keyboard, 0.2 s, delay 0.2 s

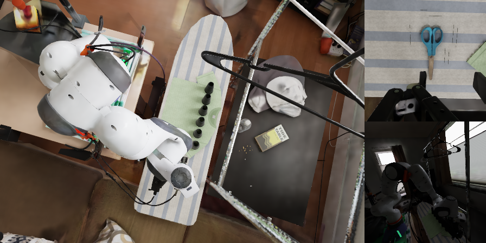R -5 1137 -56, -1 100 0, 25 0 97, 60. Camera 1425, 0 99 16, 100 0 0

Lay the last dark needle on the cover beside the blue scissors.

-
